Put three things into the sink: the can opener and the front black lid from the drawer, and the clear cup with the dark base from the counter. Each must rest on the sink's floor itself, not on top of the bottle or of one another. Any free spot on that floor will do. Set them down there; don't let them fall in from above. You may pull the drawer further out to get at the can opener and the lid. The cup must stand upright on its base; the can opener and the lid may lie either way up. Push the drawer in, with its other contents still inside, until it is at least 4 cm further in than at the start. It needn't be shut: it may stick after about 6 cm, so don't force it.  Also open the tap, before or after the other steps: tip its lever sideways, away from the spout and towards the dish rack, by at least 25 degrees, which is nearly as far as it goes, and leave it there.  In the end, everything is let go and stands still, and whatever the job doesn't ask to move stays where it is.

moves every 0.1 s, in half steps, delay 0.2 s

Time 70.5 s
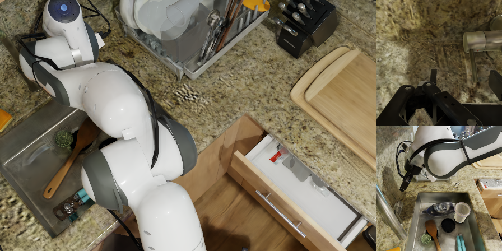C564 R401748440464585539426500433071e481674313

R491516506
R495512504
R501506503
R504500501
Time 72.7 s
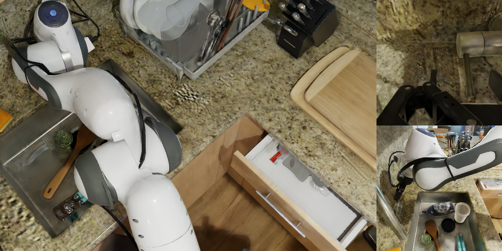C564 R390760444464586537428499430071e473688318

R523506540
R532504534
R538506529
R541508526
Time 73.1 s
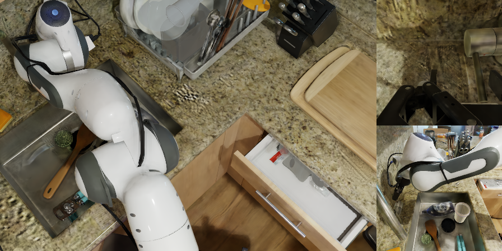C564 R392762448464585538427499432071e472693320

R543510525
R549510527
R554510528
R556508529
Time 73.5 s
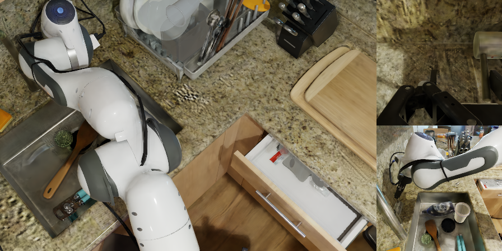C564 R395763449465586537427500431071e474693321

R545504526
R533498523505502503500
R524494521505502503500
R518492520505502503500
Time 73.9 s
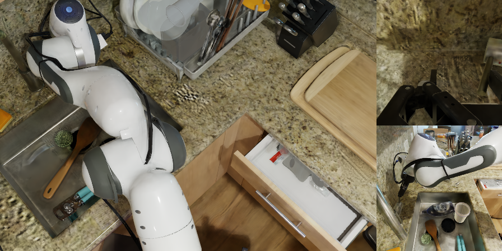C564 R400765450465586536427500431071e476693322

R512480511505502503500
R506468502505502503500
R512444479505504503518
R519424455503502502518
R534416429501502503516
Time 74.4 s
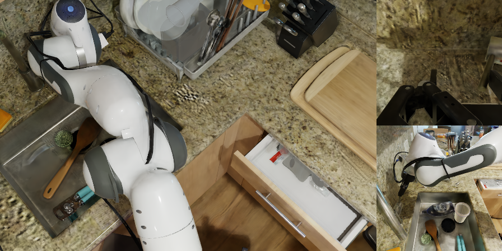C564 R400762451465585538427500431073e477690321

R546416408499502502507
R548432409
R546450413
R529476430
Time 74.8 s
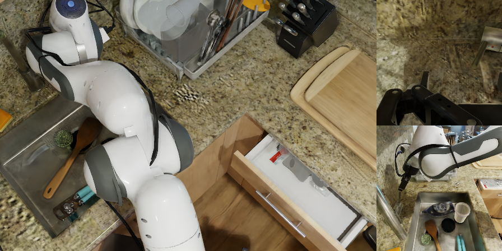C564 R405750446464584540427502432089e481679316

R515494447
R503504463
R497506473
R496504481
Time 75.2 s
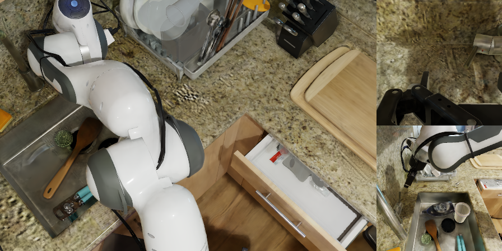C564 R409746440466585539427502432089e484670311

R494500484
R497498486
R498496489
R499496494
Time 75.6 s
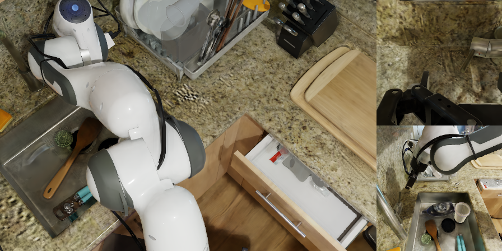C564 R408747438465585539427501432089e485669310

hold
hold
hold
R499502504
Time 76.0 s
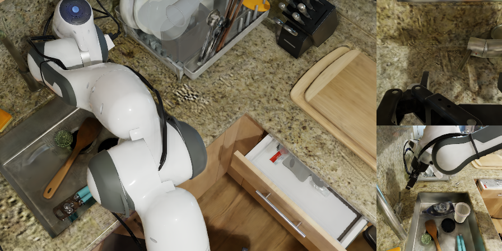C564 R408746437464585539427500432089e485668310

R499502504
R498502503
R498502503
R498502503
R498502503
R498502503
R498502503
R498502503
R498502503
R498502503
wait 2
R498498503
R498498503
R498498503
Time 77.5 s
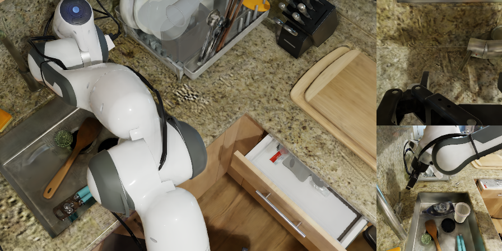C564 R409747437464585539427500432089e485668310

R498498503
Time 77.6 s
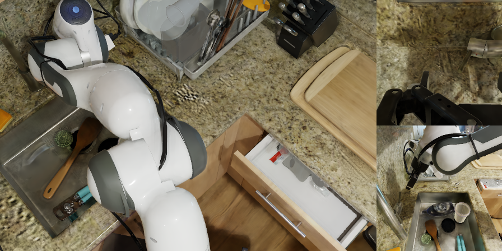C564 R409747437464585539427500432089e485668310

done
